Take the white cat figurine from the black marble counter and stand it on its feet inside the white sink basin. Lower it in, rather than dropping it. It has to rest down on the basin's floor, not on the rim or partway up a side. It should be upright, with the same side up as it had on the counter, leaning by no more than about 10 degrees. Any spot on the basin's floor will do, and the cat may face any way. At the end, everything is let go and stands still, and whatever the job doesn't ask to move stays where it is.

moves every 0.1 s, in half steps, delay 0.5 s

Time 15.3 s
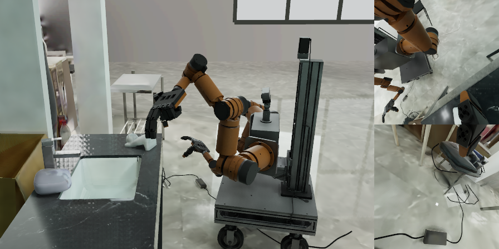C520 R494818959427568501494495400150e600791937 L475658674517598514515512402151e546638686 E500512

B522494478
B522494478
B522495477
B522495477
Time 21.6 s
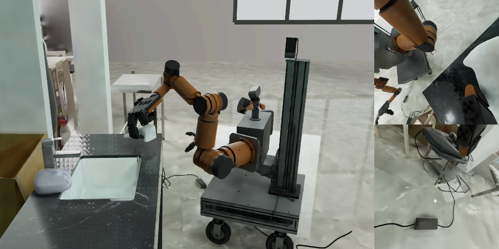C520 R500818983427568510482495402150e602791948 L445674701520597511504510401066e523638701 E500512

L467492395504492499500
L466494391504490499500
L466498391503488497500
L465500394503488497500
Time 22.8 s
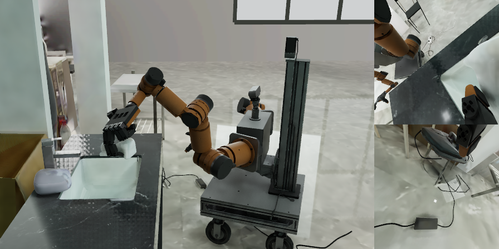C520 R500818983428568510482495402150e602791948 L427672642522596519520515403066e507646679 E500512

L499612485
L502614493
L502602495
L501592497
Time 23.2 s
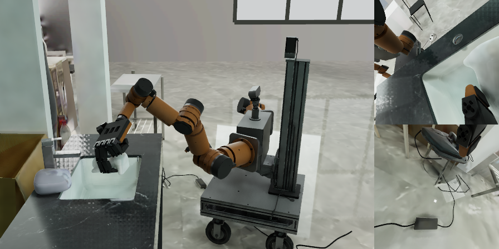C520 R500818983428568510482495402150e602791948 L421687626521595524530517406066e500653672 E500512

L502568499
L502548499
L502534499
L502526499
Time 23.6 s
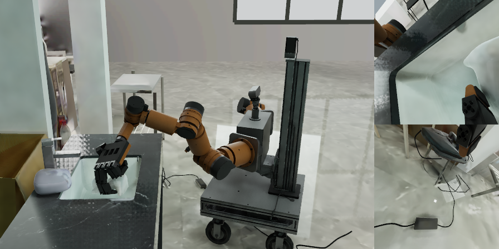C520 R500818983427568510482495402150e602791948 L420708624521595524530517406066e502655665 E500512

L500514500
hold
hold
hold
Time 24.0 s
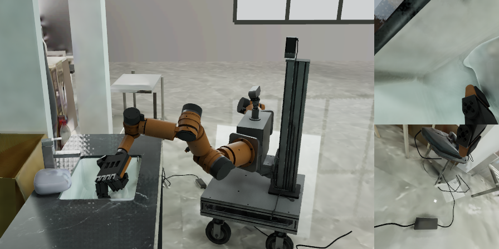C520 R500818983427568510482495402150e602791948 L421721624522595524530517406066e502657663 E500512

L499502498
L500504500
L500504500
L500500500
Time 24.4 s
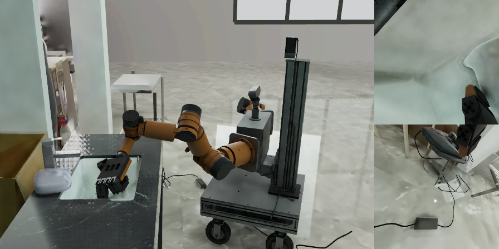C520 R500818983427568510482495402150e602791948 L421724624522595524530517406066e502658662 E500512

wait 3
L500498500500500500517
L498498501500500500517
L499498504500500500523
L500498506500500500517
L500494506500500500524
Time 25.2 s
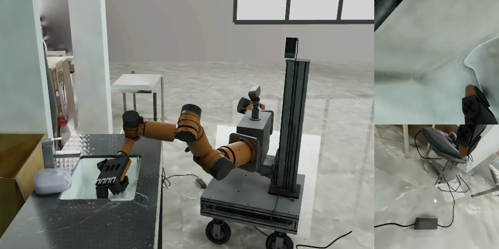C520 R500818983427568510482495402150e602791948 L421724624522595524530517406066e502658662 E500512

L500490506500500500518
L499480503500500500506
L500472500
L500454500
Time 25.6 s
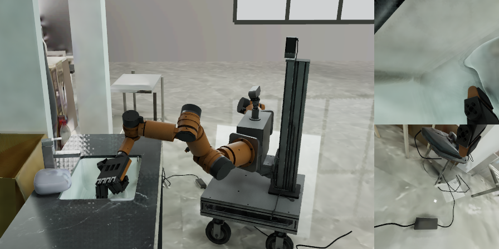C520 R500818983427568510482495402150e602791948 L421724624522595524530517406095e502658662 E500512

L500438500
L501418502
L501404502
L506396500
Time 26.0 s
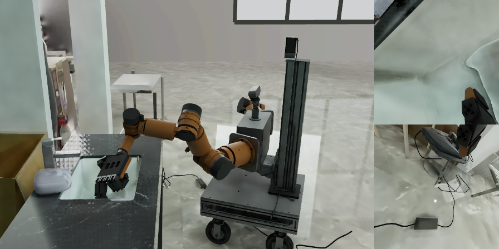C520 R500818983427568510482495402150e602791948 L421721625522594524530517406117e502657663 E500512

L511394500
L520400503
L527408505
L530426502
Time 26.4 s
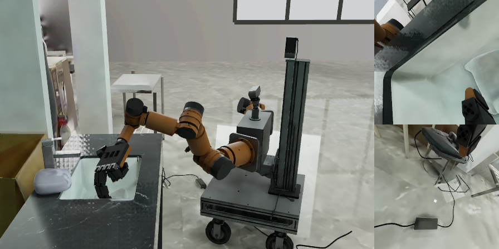C520 R500818983427568510482495402150e602791948 L421706625523594524530517406116e503655666 E500512

L532442501
L526462502
L518476502
L509488501
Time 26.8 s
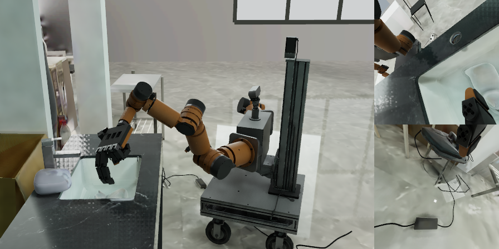C520 R500818983428568510482495402150e602791948 L426681625523594524530517406116e503651672 E500512

hold
hold
hold
hold
